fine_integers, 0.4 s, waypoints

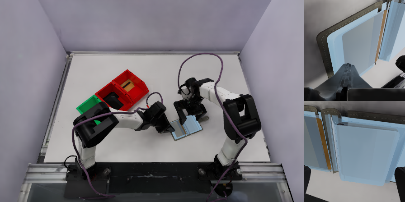R 254 -184 43, -6 18 -98, 36 -91 -19, 85. L 214 -96 19, 23 -63 -74, 28 -69 67, 0. Camera -166 12 948, 51 0 -86, 0 -100 0
25363,-18363,4262,-29008,-5502,390,8536,21371,-9602,1880,23696,4551,1504,0

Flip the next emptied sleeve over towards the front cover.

24844,-18308,3024,-29020,-5504,598,8580,21197,-9364,1576,23862,4607,1472,0
